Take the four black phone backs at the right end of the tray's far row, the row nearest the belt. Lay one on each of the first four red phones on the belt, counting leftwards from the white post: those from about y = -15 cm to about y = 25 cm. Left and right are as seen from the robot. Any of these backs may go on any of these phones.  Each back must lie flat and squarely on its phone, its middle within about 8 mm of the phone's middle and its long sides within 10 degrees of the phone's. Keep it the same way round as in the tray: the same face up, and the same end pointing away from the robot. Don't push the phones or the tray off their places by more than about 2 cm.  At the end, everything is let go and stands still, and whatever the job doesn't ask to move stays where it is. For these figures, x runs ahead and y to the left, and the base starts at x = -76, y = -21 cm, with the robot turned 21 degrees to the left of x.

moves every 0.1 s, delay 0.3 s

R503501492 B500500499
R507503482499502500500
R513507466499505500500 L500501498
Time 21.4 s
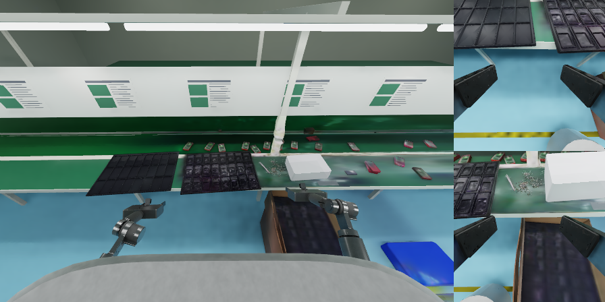C541 R605699394497568573600502502094e612657257 L395712375498569573600499503094e394660238 E500541

R518508454499507501500
R521512443498510501500
R523511440498512500500
R523512438497513500500
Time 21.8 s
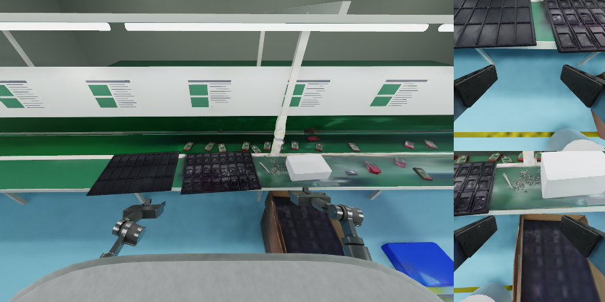C541 R609700385500568573600502498094e612658249 L395712374498569573600499503094e394660238 E500541

R523511438497514501500
R523511439497515501500
R523511438497515500500
R523511438497515500500
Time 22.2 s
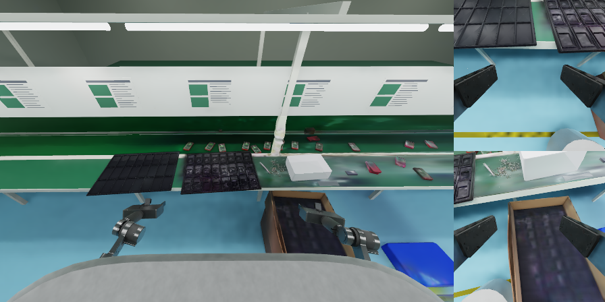C541 R619703362513570570598502480094e607658228 L395712375498569573600499503094e394660238 E500541

R523511438497515500500
R523510438497514500500
R523510437498513501500
R522509441498510501500
